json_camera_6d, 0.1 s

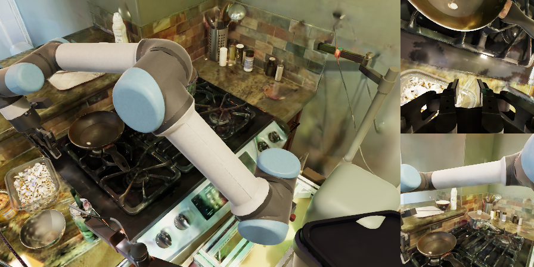R -470 60 944, 34 78 53, 83 2 -56, 27. Camera 1052, 0 -72 -69
{"arm": {"position": [-0.470, 0.060, 0.944], "rotation": [0.442, -0.631, 0.638, 0.831, 0.021, -0.555], "gripper": 0.027}}

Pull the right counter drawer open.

{"arm": {"position": [-0.412, -0.028, 0.997], "rotation": [0.661, -0.530, 0.531, 0.700, 0.180, -0.691], "gripper": 0.027}}
